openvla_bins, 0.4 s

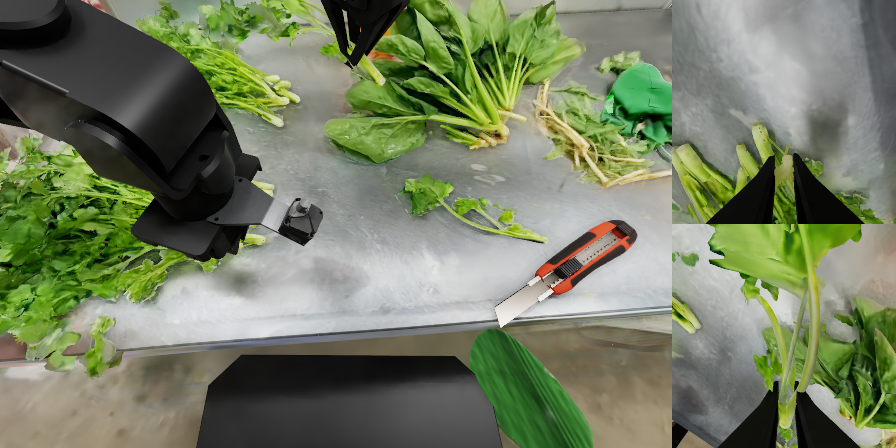R 20 -185 322, -10 41 91, 64 -67 37, 12. L -114 19 326, 0 50 87, -31 82 -48, 14. Base. Camera 318, 0 -50 -86

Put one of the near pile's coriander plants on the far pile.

95 115 136 129 130 130 24 128 127 127 128 129 129 2 128 128 128
